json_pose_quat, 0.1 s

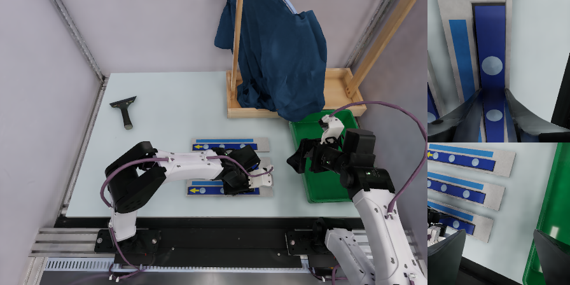R 226 -247 171, 69 40 -60, 28 -91 -29, 88. L 174 -46 27, 1 -37 -93, -100 -1 0, 25. Camera -126 11 858, 51 2 -86, 1 -100 -2
{"right": {"position": [0.226, -0.247, 0.171], "rotation": [0.196, -0.891, -0.069, -0.405], "gripper": 0.088}, "left": {"position": [0.174, -0.046, 0.027], "rotation": [0.131, 0.699, -0.691, 0.133], "gripper": 0.025}}

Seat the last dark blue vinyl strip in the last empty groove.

{"left": {"gripper": 0.039}}
